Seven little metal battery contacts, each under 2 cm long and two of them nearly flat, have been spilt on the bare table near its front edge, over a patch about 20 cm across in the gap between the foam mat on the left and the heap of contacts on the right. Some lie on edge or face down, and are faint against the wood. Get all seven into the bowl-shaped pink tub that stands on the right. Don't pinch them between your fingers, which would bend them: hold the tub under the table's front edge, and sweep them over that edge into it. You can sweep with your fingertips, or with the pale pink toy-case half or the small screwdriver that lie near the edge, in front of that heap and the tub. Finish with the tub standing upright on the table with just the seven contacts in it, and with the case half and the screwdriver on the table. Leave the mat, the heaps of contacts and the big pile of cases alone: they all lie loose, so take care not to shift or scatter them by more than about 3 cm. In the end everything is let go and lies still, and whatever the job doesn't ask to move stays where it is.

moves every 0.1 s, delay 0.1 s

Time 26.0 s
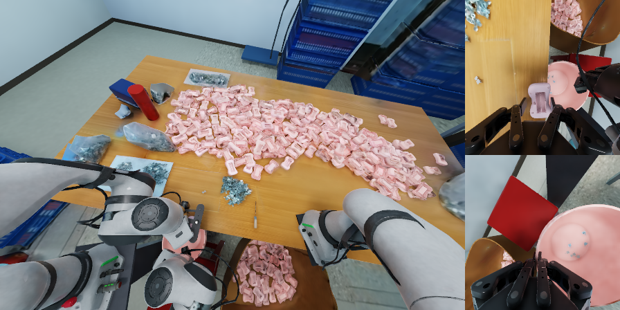C563 R466698212503600492466508594007e557560200 L458673254500600496486496401059e392514242

hold
hold
L500500501500500501460
L500500501500500501460
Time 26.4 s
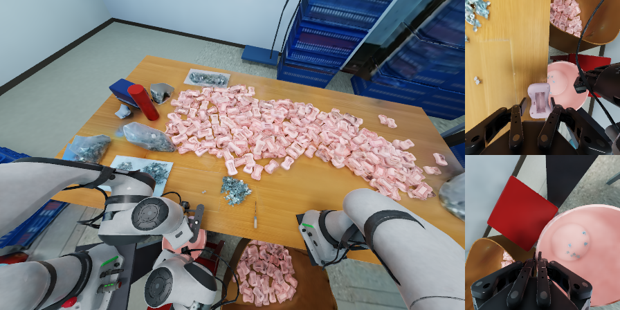C563 R466698212503600492466508594007e557560200 L458673254500600496485496401058e391515243

L500500501500500501460
L500500501500500501460
L500500501500500501460
L500500501500500500460
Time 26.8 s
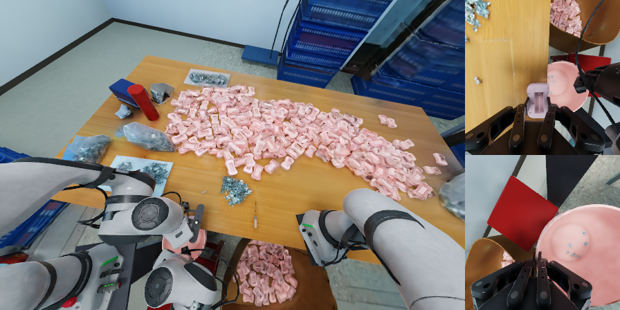C563 R466698212503600492466508594007e557560200 L458673254500600496485496401042e391515243

hold
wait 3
L500497500
L500493500
R505500498 L502483504
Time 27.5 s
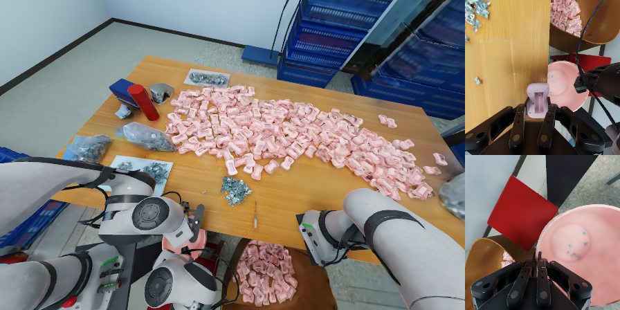C563 R466698212503600492466508594007e557560199 L458673254500600496485496401042e391514242

R510501497 L502474509
R514501495 L507471524500499501490
R519501495 L513471536
R516500497 L524479551496499499490
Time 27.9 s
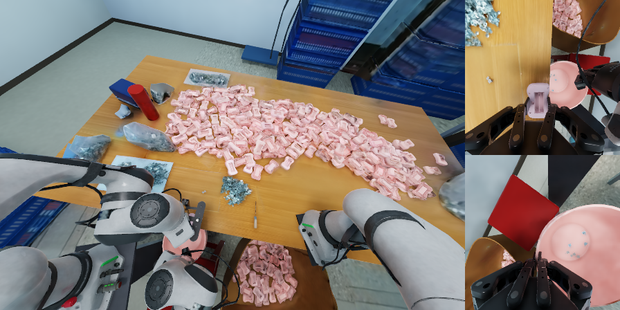C563 R467699211504600493465508593007e557560199 L459667258498600497485497401042e386513241

R512498499 L531486558495499499490e507513532
R507496500 L525494545496500500490e510512530
R504495501498502502494 L530498551496500501490e511521544
R504495501498502502494 L535499557495500501490
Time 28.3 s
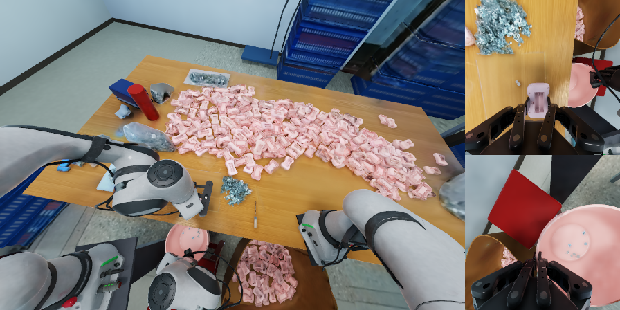C563 R470700210505600494464508593007e559560198 L466663274499600494485494401042e386516248

R504496501498502502494 L536500563495500501490
R505495499498502502494 L536502564495500500490
R505495497 L529506551495500500490
R504496495 L524509538497500499490
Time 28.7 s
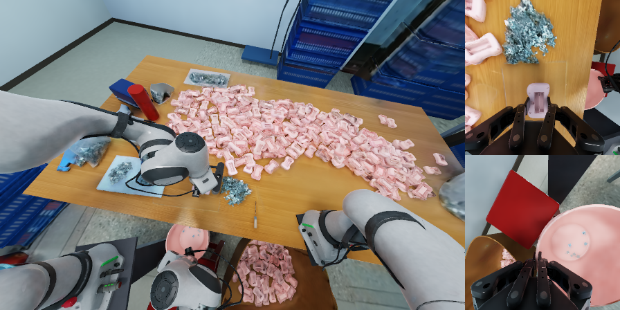C563 R470699212504600494466507594007e559560198 L475662291497599490486490402042e389523261

R503497495 L516514523
R501499497 L511517514
L506518509
R498502500 L505518507
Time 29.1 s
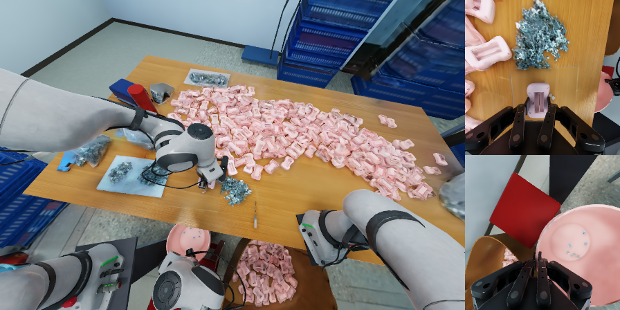C563 R471698210503600492467508594007e560557198 L479667297498599485486485402042e390531271

R498503501 L506513508503500500490
R498503501 L508508508504499499490
R498502501 L509502509504499498490e506501500
R498502501 L509499509504498498490
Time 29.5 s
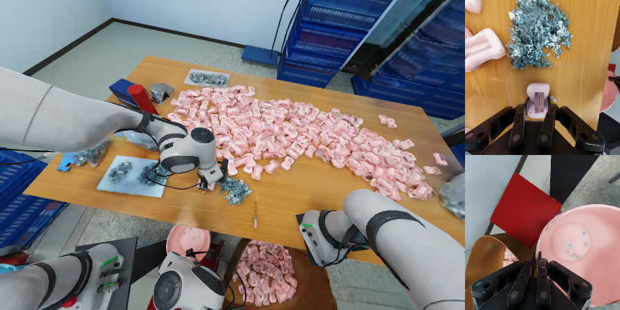C563 R471698210503600492466508594007e560557198 L478672297496599484484484403042e392534273

R498502501 L508497509505498498490
R498502501 L507495508504498499490
R498502501 L506495507504498499490
R498502500 L506495507504498499490
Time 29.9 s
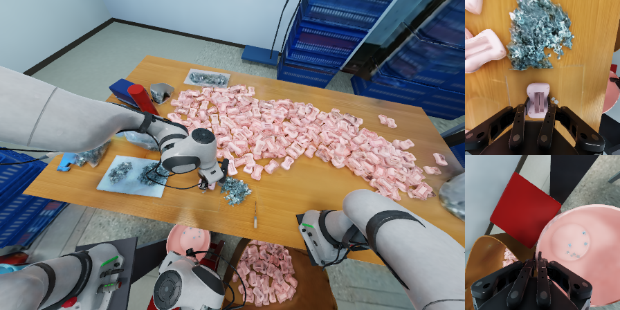C563 R471698211503600492466509594007e560557198 L479673297496599485484484403042e393534274

R498501500 L505496506504498499490
R498501499 L502496505503499500490
R498501499 L499497504
R498501500 L498497503
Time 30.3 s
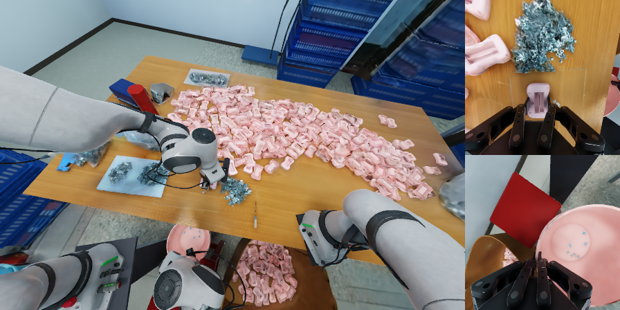C563 R471698211503600492466509594007e560557198 L481672298498599486486486402042e393534273

R497501500 L497498502
R497501500 L497498501
R498501500 L497498500
R498501500 L497499499
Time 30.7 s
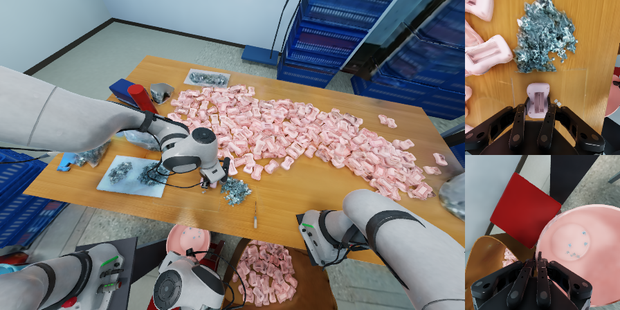C563 R471698210503600492466509594007e560557198 L481672299498599488486487402042e393534273

R499502501 L497500498
L497501498
L497501497
L498501498
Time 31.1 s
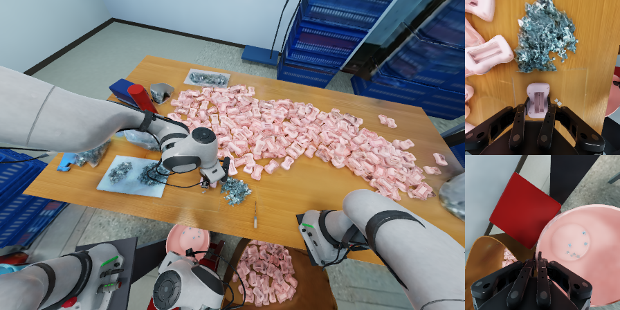C563 R471699211503600492466508594007e559558198 L481671300498599488486488402042e393534273

L499500498
hold
hold
hold
L500500500500500500514
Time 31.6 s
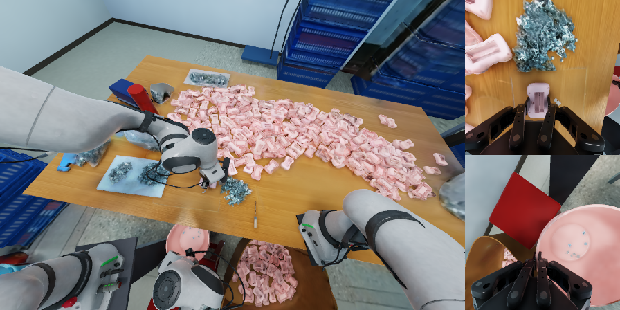C563 R470699211503600492466508594007e559558198 L480671299497599488486488402042e393534273

hold
hold
L500500500500500500496
L500500500500500500490
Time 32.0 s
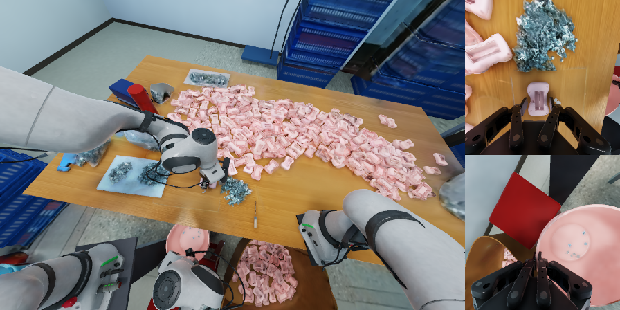C563 R470699211503600492466508594007e559558198 L480671299497599488486488402056e393534273

L500500500500500500491
hold
hold
hold
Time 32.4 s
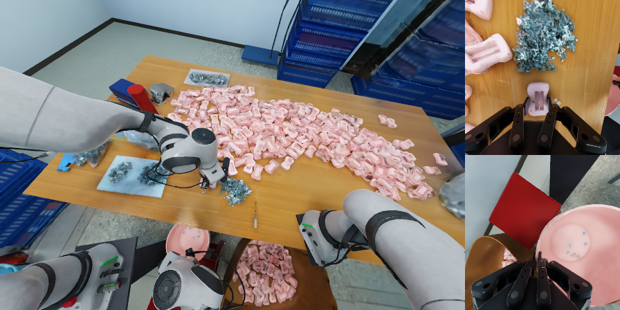C563 R470699211503600492466508594007e559558198 L480671299497599488486488402046e393533272

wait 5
L500500497
L499500494
L498500486
L497500480
L497499470
L496498463
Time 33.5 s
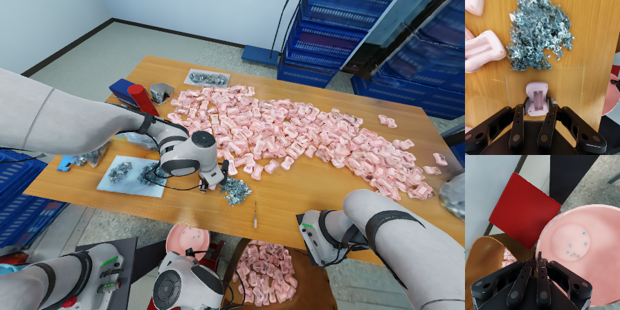C563 R470699211503600492466508594007e559558198 L479672295496599487486487402046e394533271

L494498458
L493497456
L491497456
L491496457
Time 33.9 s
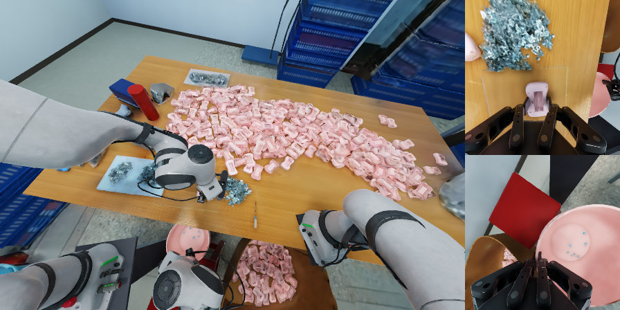C563 R470699211503600492466508594007e559558198 L477673283495599488485487402046e394529267

L491496457
L492495457
L493495457500499497500
L494495459499498497500
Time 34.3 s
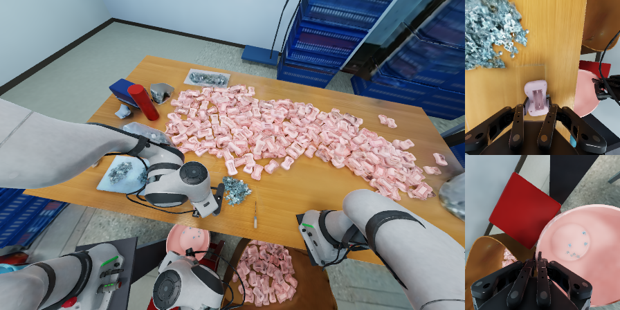C563 R470699211503600492466508594007e559558198 L474673270495599488484488402046e394525262

L497494471500498497500
L498494476e503487477
L500494480
L501494480
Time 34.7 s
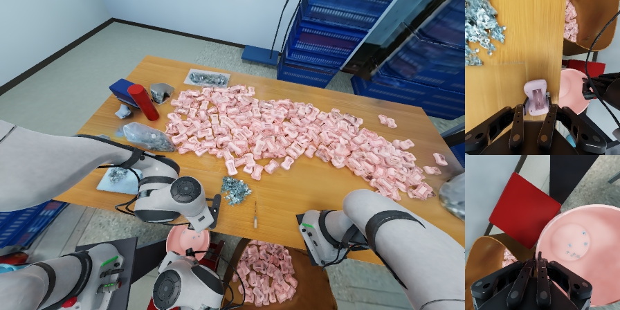C563 R470699211503600492466508594007e559558198 L471673260496599488485488402046e394522257

L503495486
L504495487
L505495489
L506495488
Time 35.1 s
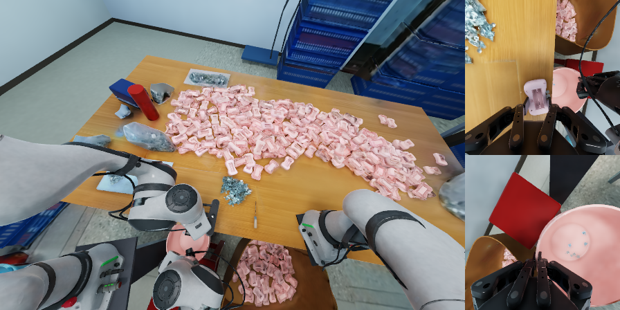C563 R470699211503600492466508594007e559558198 L469673256495599489485488402046e395520253

L506495488
L506495489
L506495490
L506494490
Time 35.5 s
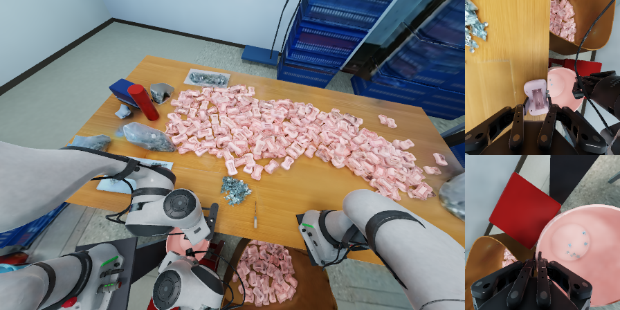C563 R470699211503600492466508594007e559558198 L469673252495599489485488402046e395519252

L506494493
L507494496
L507495499
L508495500499499497500
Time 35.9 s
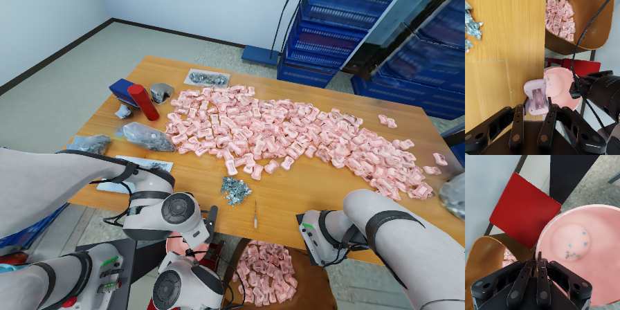C563 R470698211503600492466508594007e559558198 L468673250495599489485488402046e395519251

L508495499499499497500
L508495499499499497500
L507496500
L504497500
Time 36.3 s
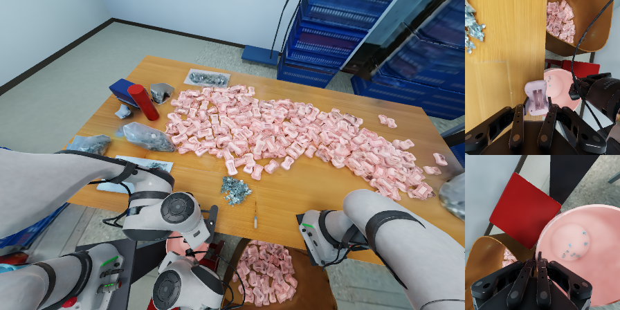C563 R470698211503600492466508594007e559558198 L469672250497599488486488402046e395519251

L502498501
hold
hold
hold
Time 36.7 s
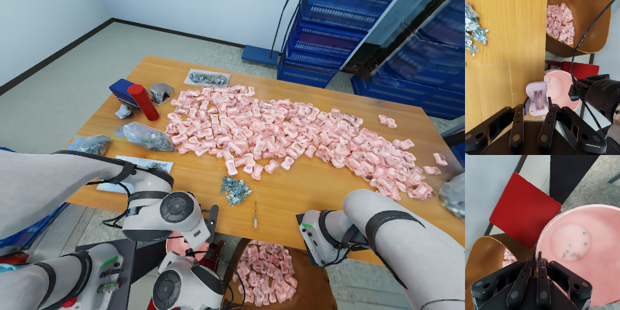C563 R470698211503600492466508594007e559558198 L470672250498599488485488402046e395518250

hold
hold
L501502500502500500513
L502504500505499499513
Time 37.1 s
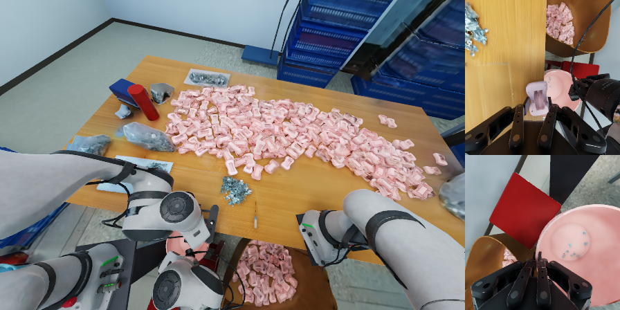C563 R470698211503600492466508594007e559558198 L470672250498599488485488402047e395518250

L502506501507499499512
L502507502509499499500
L501505503508500500500
L501503503506500501500
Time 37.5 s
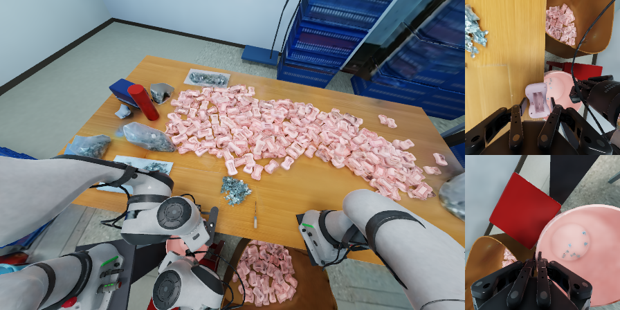C563 R470698211503600492466508594007e559558198 L471673250500600492485492401059e397518248

L500502504504499501500
L500502504503499501500
L499503504503499500500
L499503503
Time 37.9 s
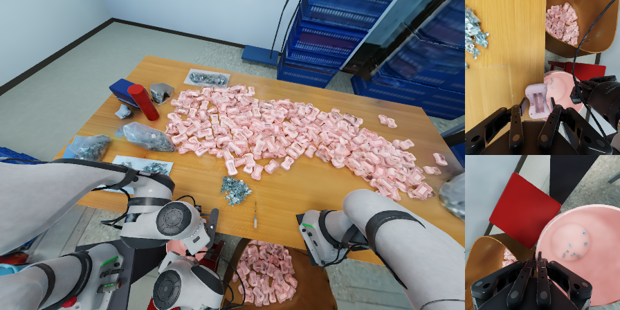C563 R471699211503600492466508594007e559558198 L471673250500600495484495401059e398517246

L500503501
L500502499
hold
hold
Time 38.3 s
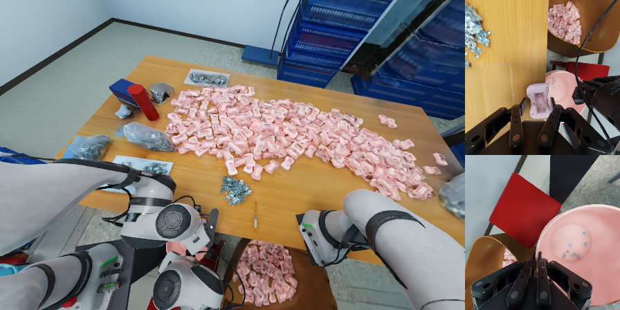C563 R471699211503600492466508594007e559558198 L471673251500600497485497401059e399517246

hold
hold
hold
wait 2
L500500500499500500460
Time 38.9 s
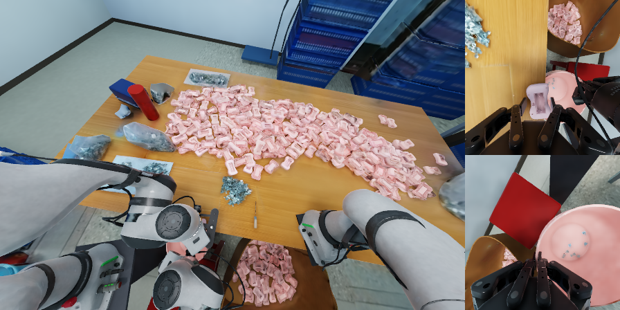C563 R471698211503600492466508594007e559558198 L471673251500600497485497401059e399517246

L500500500499500500460
L500500500499500500460
L500500500499500500460
L500500500499500500460
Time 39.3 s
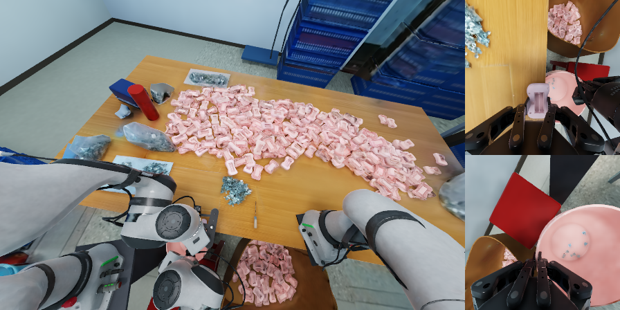C563 R471698211503600492466508594007e559558198 L471673251500600497485497401042e399517246

L500500500499500500460
hold
hold
L501500498
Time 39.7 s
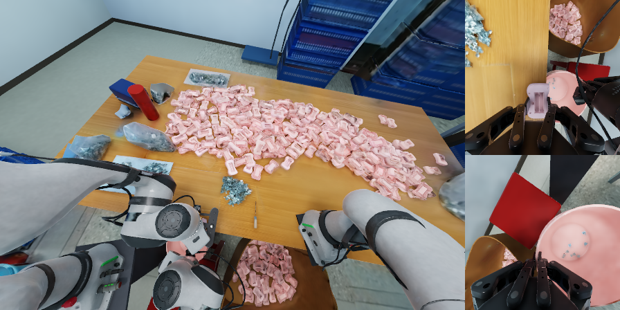C563 R471698211503600492466508594007e559558198 L471673251500600497486497401042e398517246

L501500497
L501497497
L501494498
R501500495 L502487506
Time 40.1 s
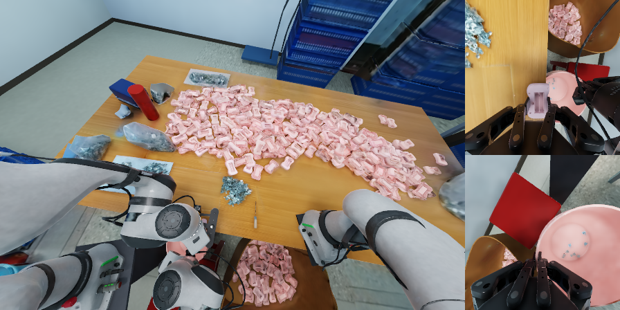C563 R471698211503600492466508594007e560558198 L472673251500600497485497401042e398517246

R501500489 L502481514
R503501473 L504481530
R504501459 L507484545503500503490
R506497447 L508492545503499503490
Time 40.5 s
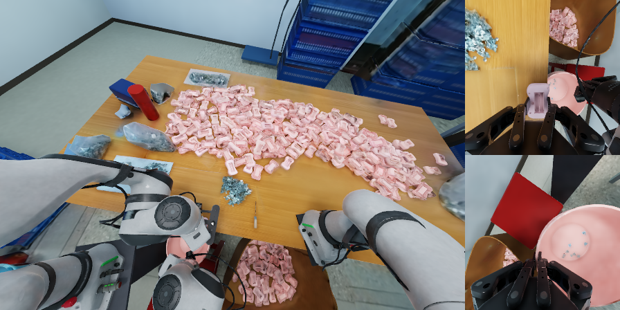C563 R471698207503600492466508594007e561558197 L473669254501600494485494401042e395517246

R506492441500501500494 L510500539502499502490
R506469451500508500494 L508509524
R506446466500514500494 L506516511
R506424481500518500494 L506517501
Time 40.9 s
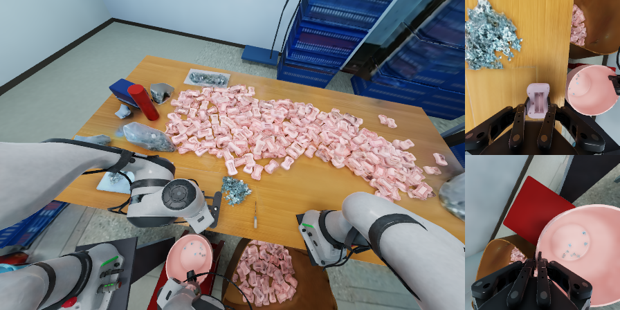C563 R474695190502600492470508595007e567555192 L474668266501600498485498401042e395517248

R511410491500520499494e542448509 L506515498
R517405496499521498494e545445515 L507510499
R520406497499521498494 L507506501
R525411503499523499494 L507503503501499501530
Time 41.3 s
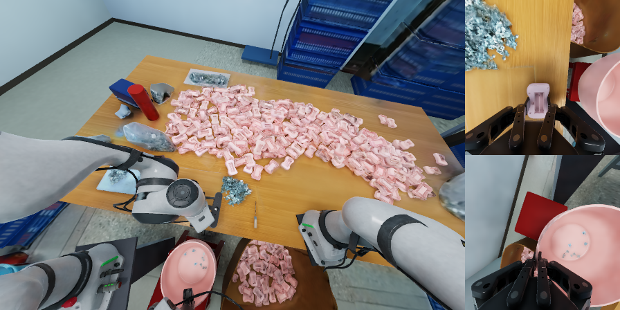C563 R475668186500600492491508599007e579543193 L474672265500600496484496401042e396520252

R528417508500524499494 L506502504501499501530
R533439526500528499494 L505497502500499501530
R535459540500532499494 L502491501500499501521
R539481558500534499494 L498477502500499501509
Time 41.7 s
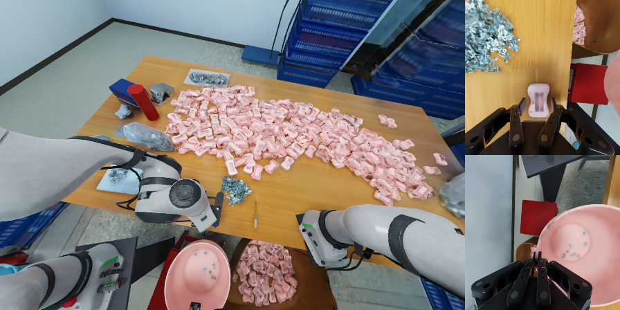C563 R482644189498600492518509598007e593529200 L476672265500600497485497401068e397520253

R541495570500535500494 L495462501
R541501576501535501493e540485513 L489455507501500500518
R528502553501524502494e529493505 L476461515503501502518
R512500527502513503494 L464477518506502505517
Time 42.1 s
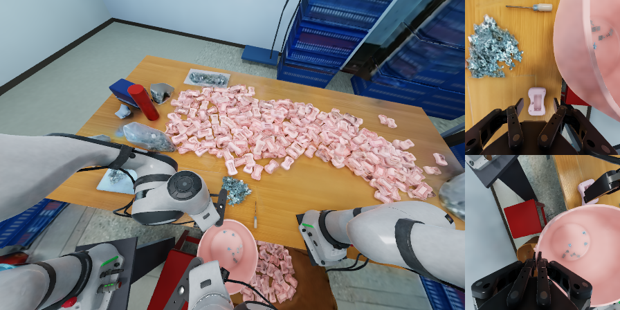C563 R497641210499600491552508585007e604521208 L480661264505600491487492401079e392517249

R510497530502516504494 L453488515505502507500e481487467
R502494521502513505494 L453489515504501507500e465494491
R512493542502520505494 L446477521502501504500
R519493559504525505494 L441464526
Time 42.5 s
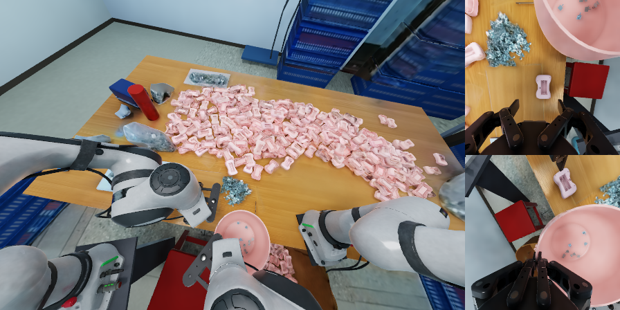C563 R504643218499600490565508576007e609519209 L471654271499600498485498401090e384513239

R528492575505530505494 L439453525496499498500
R533491584507532505494 L439448521494499495500
R536489585508532505494 L446453514495500494500
R537487584508531505494 L454461508496502495500
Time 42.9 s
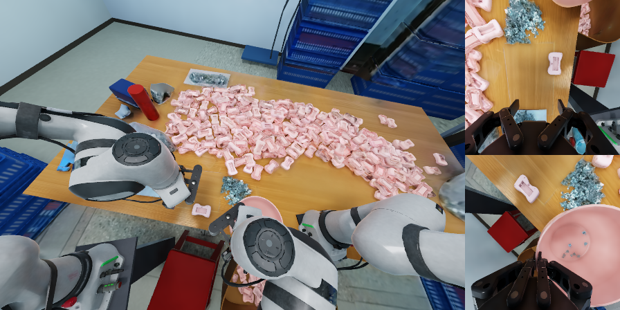C563 R515644238498599489584508554007e614519209 L453642284496600500488499401090e361516242

R539486581507531505494 L467474500497503497500
R541485580507530504494 L477484496498504499500
R541485579507530504494 L487494493499504501500
R541485579506529503494 L492500492500504502500
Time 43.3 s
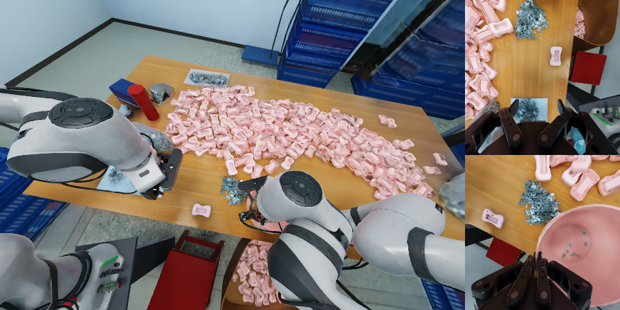C563 R530645261495600493597507525007e618522205 L444632288502600496489496401090e341523241

R535490569506525503494 L494503492501504503500
R529494559506520503494 L493504493501504503500
R515503540506513502494 L493504493501504503500
R504510526507506502494 L493504494500503503500
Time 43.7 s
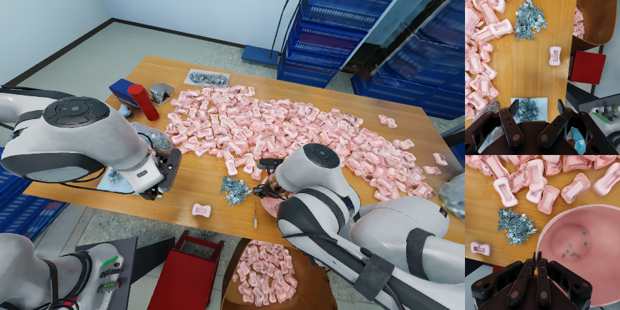C563 R543647279494600494600506500007e616524202 L443631287502600496488497401090e340524241

R495510516506502503494 L494503495500503502500
R490510510505500503494 L495502498
R489507510504499503494e485500501 L497502500
R488505511504499503494e484500500
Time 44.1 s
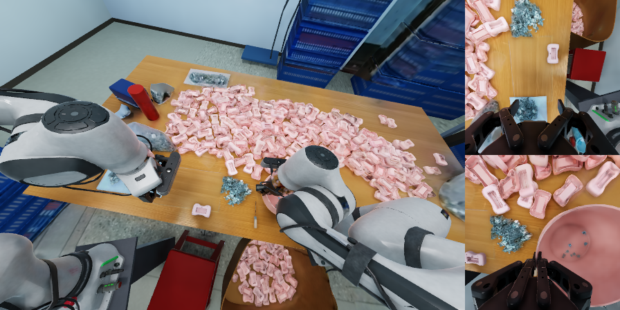C563 R546651281494600497600506495007e613523203 L442632286500600497485497401090e340523240

R488501512504499503494
R489498512504498503493
R490497512504498503493
R490497512504498503493
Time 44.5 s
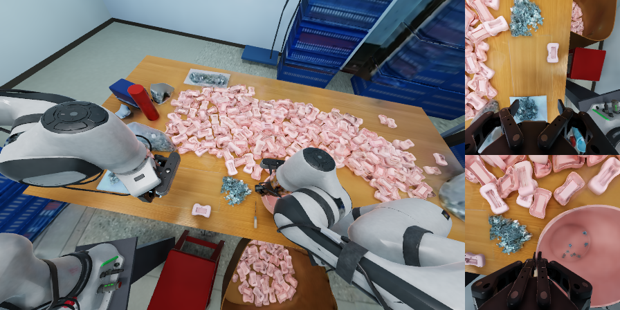C563 R546653281494600497600506494007e612523203 L441632286500600497485497401090e340523239

R490497512504498503493
R490497512504498503493
R490497512504498503493
R490497512504498503494 L502499500
R490497512504498503493 L502499500
R490497512504498503493 L503499500
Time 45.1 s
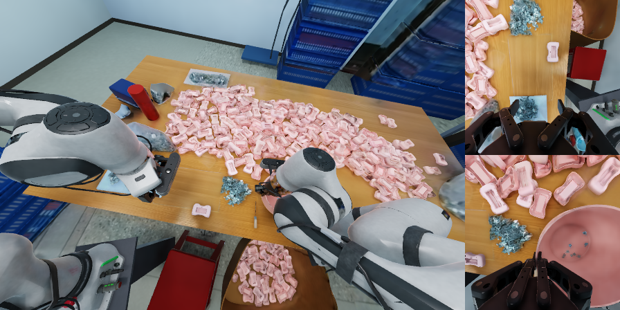C563 R546653281494600497600506494007e612523203 L441633286499600497485497401090e340523239

R490497511504498502494 L503499500
R490497511504498502494 L503499500
R490497511504498502494 L502499501
R490497512504498503493
R490497512504498503494
R490497512504498503493
R490497512504498503540
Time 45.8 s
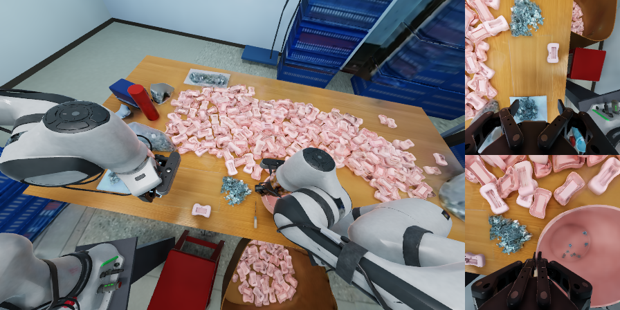C563 R546653281494600497600506494007e612523203 L442632286500600497485497401090e341523239

R490497512504498503540
R490497512504498503540
R490496511504498503529
R491496509503498502516
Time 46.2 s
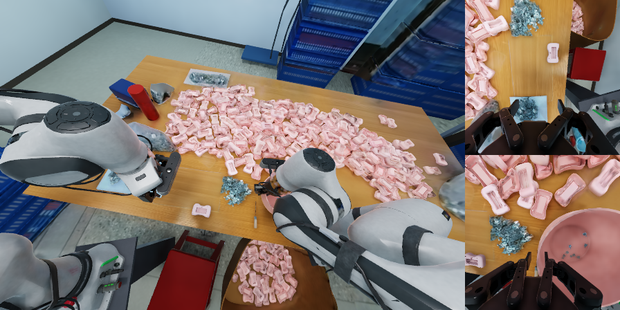C563 R545653282493600498600507495041e611523203 L442632286499600497485497401090e341523239

R492496505
R493496502
R494496501
R497497500
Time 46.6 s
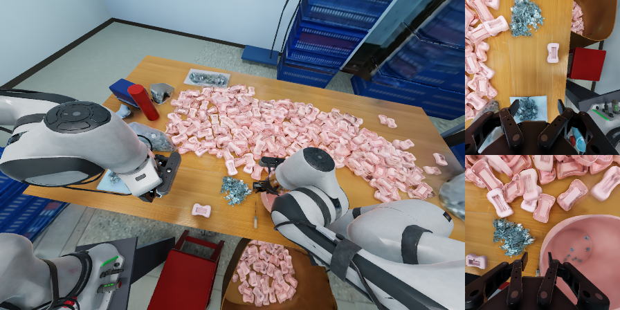C563 R544653284492600500600508497050e609523203 L442632286499600497485497401090e341523239

hold
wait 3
R502494500
R502489500
R502472500
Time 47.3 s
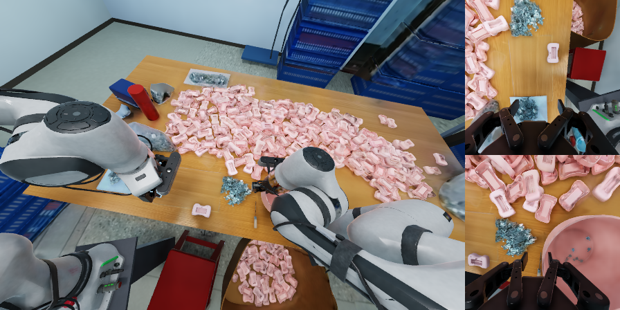C563 R543652284491600500600509497050e610523203 L442632286499600497485497401090e341523239

R502455501
R500436512502500499539
R499423521503501499539
R498426526504502499539
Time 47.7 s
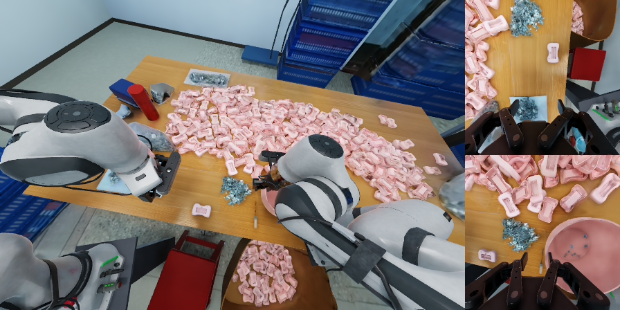C563 R541641285490599497599510498058e612526199 L442632286499600496485496401090e341523239

R499434529503502498524
R502453524502503497511
R504468518501503497500
R506483511500502497500
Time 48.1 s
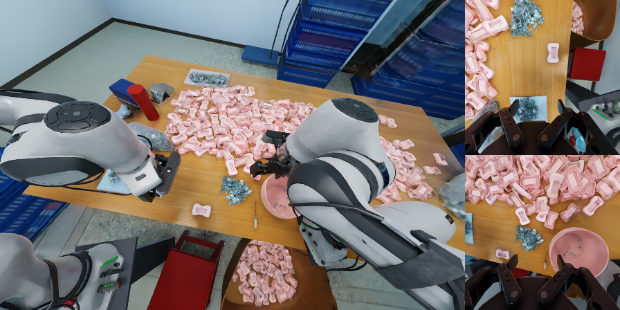C563 R539623293488599500599512498090e612529195 L442632286499600496485496401090e341523239

R507491505500502496500
R508496501500501496500e498501499
R507497500500501497500
R507497501500501497500
